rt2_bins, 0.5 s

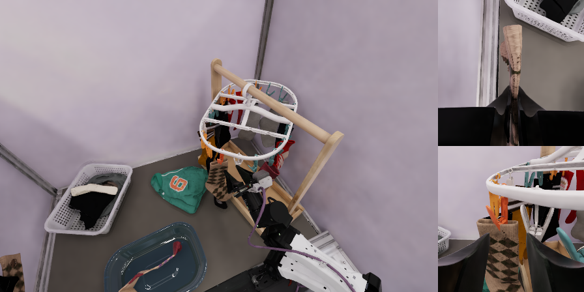R 281 -233 374, 92 9 37, 12 -99 -6, 42. L 261 491 233, 83 1 -56, 2 -100 2, 4. Camera -59 -41 916, 63 -26 -73, -38 -92 0

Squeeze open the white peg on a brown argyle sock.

0 128 128 128 128 128 128 132 145 133 79 127 167 129 255
